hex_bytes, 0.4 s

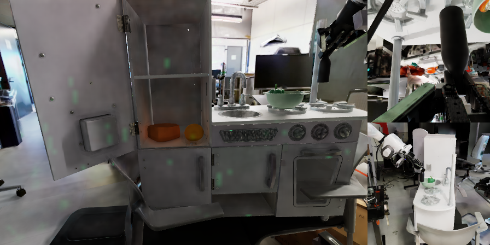R 466 -56 625, 1 70 72, -100 0 2, 15. Camera 145, -1 24 97, 100 4 0

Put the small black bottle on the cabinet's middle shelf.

828A3A702771831751FFC
